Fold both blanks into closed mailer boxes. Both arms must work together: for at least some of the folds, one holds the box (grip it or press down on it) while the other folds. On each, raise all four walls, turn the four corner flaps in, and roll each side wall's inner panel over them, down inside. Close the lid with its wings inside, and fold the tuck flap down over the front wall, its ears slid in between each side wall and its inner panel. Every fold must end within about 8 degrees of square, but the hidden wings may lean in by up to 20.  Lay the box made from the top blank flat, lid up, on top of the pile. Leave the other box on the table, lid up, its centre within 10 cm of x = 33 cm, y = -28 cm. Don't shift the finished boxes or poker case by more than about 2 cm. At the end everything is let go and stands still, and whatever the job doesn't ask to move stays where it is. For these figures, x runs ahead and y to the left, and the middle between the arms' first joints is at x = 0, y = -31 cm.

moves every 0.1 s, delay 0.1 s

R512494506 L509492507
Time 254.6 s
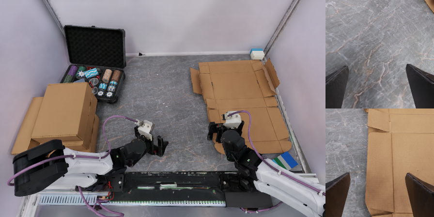C560 R556694337497536593600498504085 L489698325556539573583473451085

R525488512 L517485514
R530485514 L523480517
R529481515500496499500 L529472522
R522480516499491498500 L530472522
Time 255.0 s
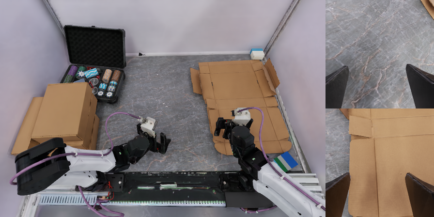C560 R567691341504535594600500495085 L492696327556540573583473451085

R518480516498490498500 L527475521
R519474519500490498500 L527476522
R517473520501489499500 L527475522
R516473519502489499500 L525477520
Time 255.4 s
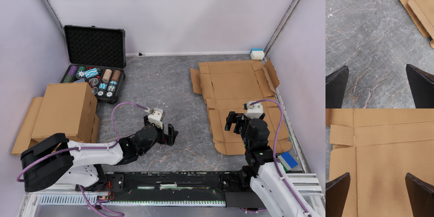C560 R578688345506538592600499494085 L501689333556540573583472452085

R521477521500491499465 L529484523500497504467
R522481523497490499465 L531494526499493507467
R524484525496491499474 L532501529498489509475
R529486526495492499500 L531503531497486509500
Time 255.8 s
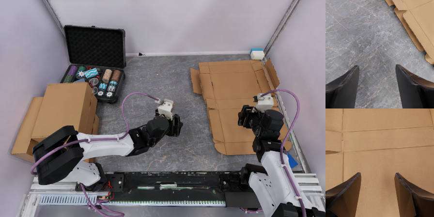C560 R589686350504545589600500495051 L511686342551543574586476455052

R530488525494492499500 L531501529497484508500
R530485525495492498500 L530500527498484507500
R532486525494493498500 L530501527498483508500
R533489523493493498500 L527504527497483509500
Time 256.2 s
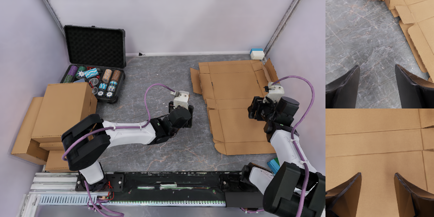C560 R599686356503553585600501496051 L521687350540548578592481465051

R532492521492493499500 L526503526497483509500
R534493521492494499500 L525504526497483510500
R534495520491494499500 L524505525497483511500
R532495519491495500500 L523505523497483511500
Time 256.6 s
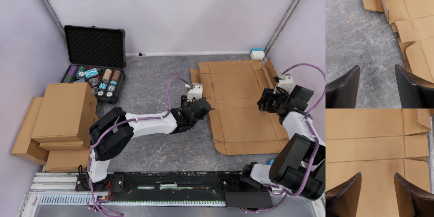C560 R613685363502562579600500498051 L534689360523554581597488480051

R534496518490495500500 L521507522496483512500
R534496517490496500500 L518508520496483513500
R532497516490496500500 L516507518496484513500
R521497510493496501500 L504507510497487512500
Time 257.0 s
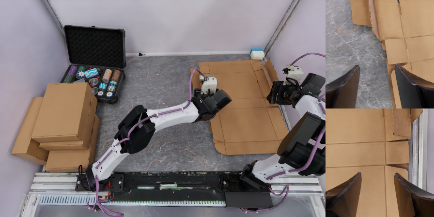C560 R624685369501568573600500499051 L545690369511557582599492492051

R516498507493496501500 L490508499497491511500
R514498504494497501500 L480506493498494511500
R516496507495497501500 L484497494500496507500
R515497506496498500500 L491492498502496504500
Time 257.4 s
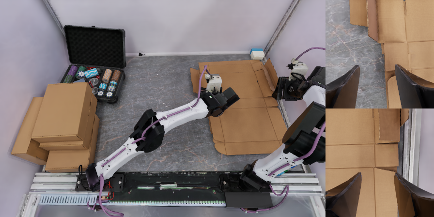C560 R630685372500573568600500500051 L545694370500561579600501499051

R512497505496498500500 L495491499503497502500
R510497504496498500500 L497490500503497501500
R510496504497499500500 L498494500503498501500
R511496504497499499500 L499495499
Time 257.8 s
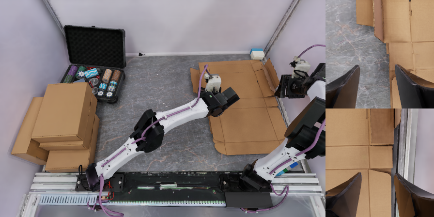C560 R633685373498576565600501501051 L544693370498560580600502501051

R511496503 L500497499
R511496503498499499500
R508496502
R506496501
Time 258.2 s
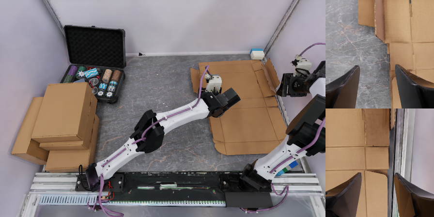C560 R635685374498577564600501501051 L544692370497559581600503502051

R504496500
R504495501
R504495501
R504494502
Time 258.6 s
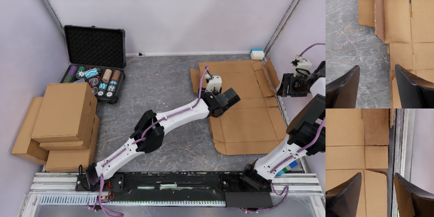C560 R636686374498578563600501501051 L544692370497559581600503502051

R504495502
R502497501
hold
R499502499
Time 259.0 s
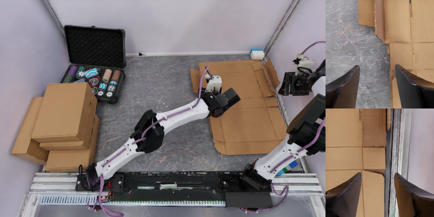C560 R637684375499577564600500502051 L544692370497559581600503502051

hold
hold
hold
L501498501
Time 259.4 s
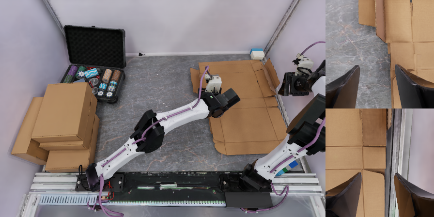C560 R637684375498577563600500502051 L544692369496559581600503502051

L501498501
L501498501
L501498501
L501498500
hold
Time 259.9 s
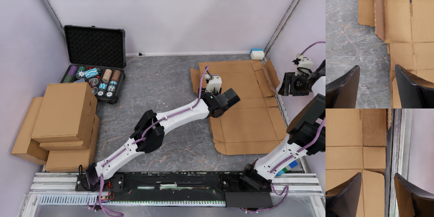C560 R637684375498577563600500502051 L544692370497559581600503502051

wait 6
R497505503500500493491 L500501504500500497491
R495510506500500486491 L500503508500499494491
R493514509500500480494 L500506510500499491494
R491508513502499475500 L500504512501499489500
R496496518505499471500 L500499516502498486500
